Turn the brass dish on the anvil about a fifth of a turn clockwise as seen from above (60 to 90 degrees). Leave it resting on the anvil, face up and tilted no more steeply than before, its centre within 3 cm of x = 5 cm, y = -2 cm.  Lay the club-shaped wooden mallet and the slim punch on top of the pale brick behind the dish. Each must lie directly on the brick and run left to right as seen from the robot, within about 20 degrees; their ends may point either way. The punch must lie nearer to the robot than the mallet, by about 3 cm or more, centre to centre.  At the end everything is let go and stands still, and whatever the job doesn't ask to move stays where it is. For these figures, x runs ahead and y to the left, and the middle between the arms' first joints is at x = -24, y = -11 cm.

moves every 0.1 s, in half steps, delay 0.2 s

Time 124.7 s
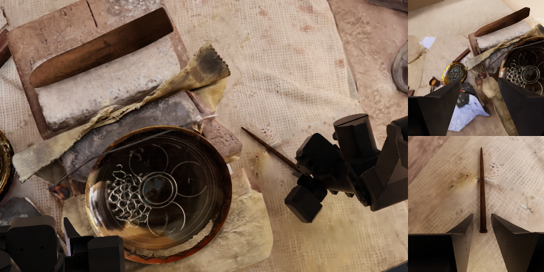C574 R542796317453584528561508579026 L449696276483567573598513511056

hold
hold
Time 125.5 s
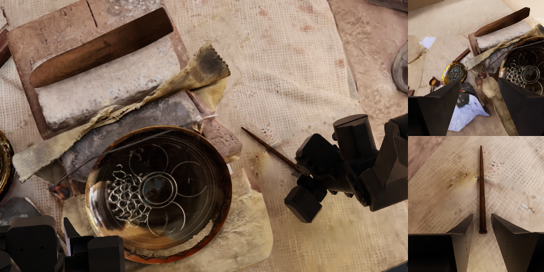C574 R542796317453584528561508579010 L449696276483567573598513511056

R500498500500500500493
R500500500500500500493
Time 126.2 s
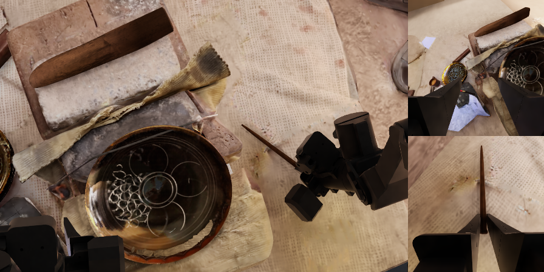C574 R542790317453584528561508579007 L449696276483567573598513511056

R516380512507496492493
R520370514508496491493
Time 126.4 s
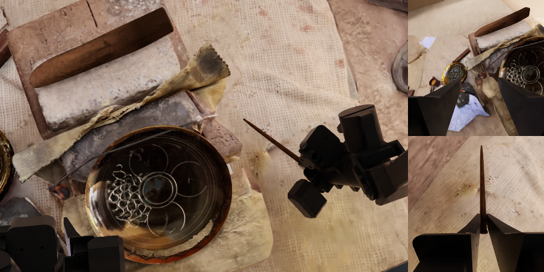C574 R543780318454584529561506579007 L449696276483567573598513511056

R522364515508496491493
R521364516510496490493
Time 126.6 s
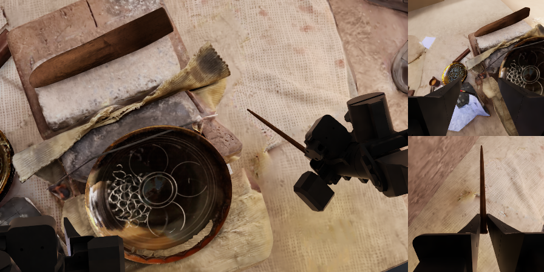C574 R545767320457585531560502580007 L449696276483567573598513511056

R521366516510496490493
R521366516510496490493
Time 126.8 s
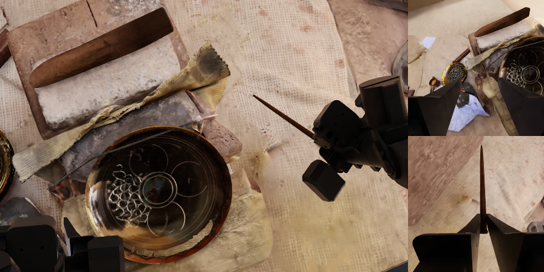C574 R547754322459585533559497581007 L449696276483567573598513511056

R517362518510494490493
R514364517510492490493
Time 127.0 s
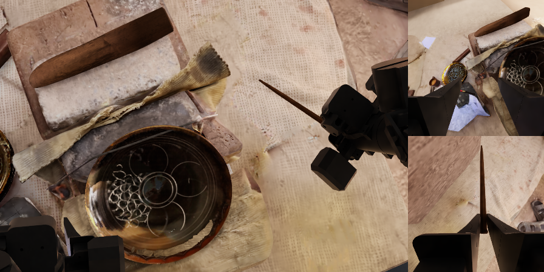C574 R549741324461585535558493581007 L449696276483567573598513511056

R487370521513484490493
R464376525515476489493
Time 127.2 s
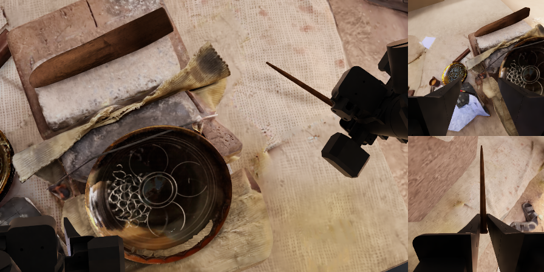C574 R550727326463585537555487583007 L449696276483567573598513511056

R427396530517464490493
R402416531518456492493
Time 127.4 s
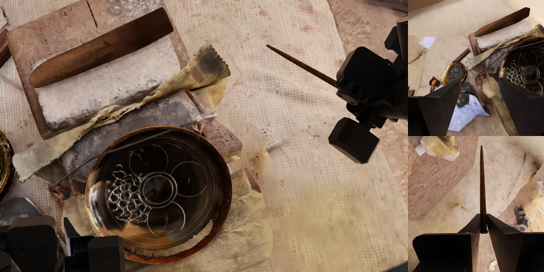C574 R546714329463584539548481586007 L449696276483567573598513511056

R382440531518450492493
R376448530518448492493
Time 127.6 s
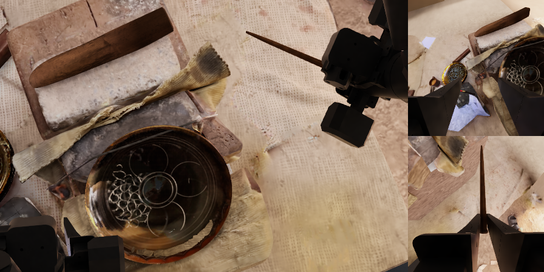C574 R537706332459583538533475591007 L449696276483567573598513511056

R369472520514442492493
R366494515509440492493
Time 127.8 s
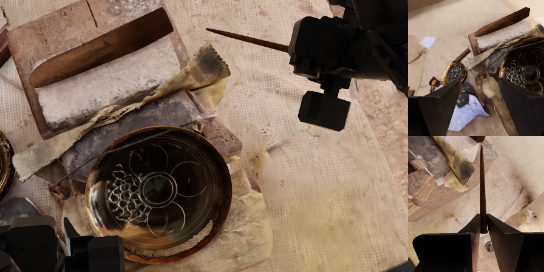C574 R525701336455582536516468593007 L449696276483567573598513511056

R365516506507438492493
R369530501505438493493
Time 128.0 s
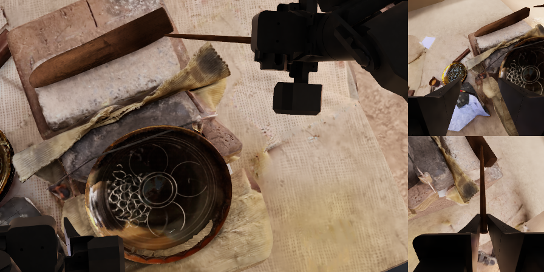C574 R512700337450582528495465593007 L449696276483567573598513511056

R400528498503452494493
R430520499502466496493
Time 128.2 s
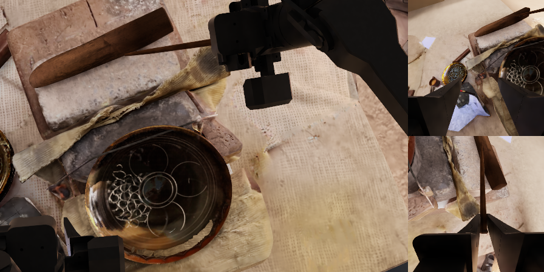C574 R499703338446582518474463589007 L449696276483567573598513511056

R468508500501484497493
R490502499
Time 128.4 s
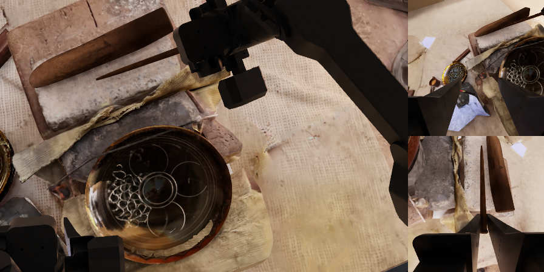C574 R492705338446583512463464586007 L449696276483567573598513511056

hold
hold
